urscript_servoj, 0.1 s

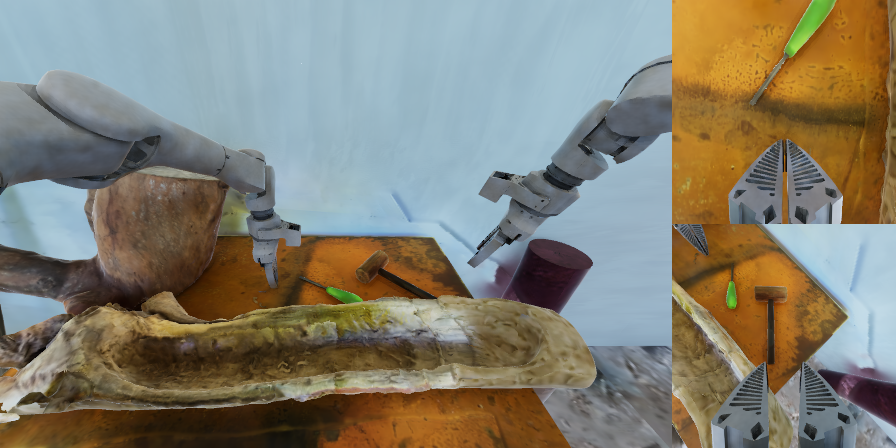R joints 83 -69 -156 -110 69 -53 31, 380 -343 206, 31 17 -94, 74 -66 12, 60. L joints -36 23 137 -69 -52 29 -56, 449 208 40, -1 0 -100, -100 -7 1, 3. Base. Camera -117 24 581, 87 -1 -50, -1 -100 1
servoj([1.4552, -1.1989, -2.7268, -1.9274, 1.2129, -0.9262, 0.5445]) # right
rq_move(128) # right
servoj([-0.6268, 0.4012, 2.3981, -1.1979, -0.9006, 0.5129, -0.9692]) # left
rq_move(248) # left
set_base([0.000, 0.000, 0.0000])

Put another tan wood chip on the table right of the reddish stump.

rq_move(127) # right
servoj([-0.6168, 0.3999, 2.3979, -1.1925, -0.8999, 0.5101, -0.9638]) # left
rq_move(255) # left
set_base([0.000, 0.000, -0.0001])
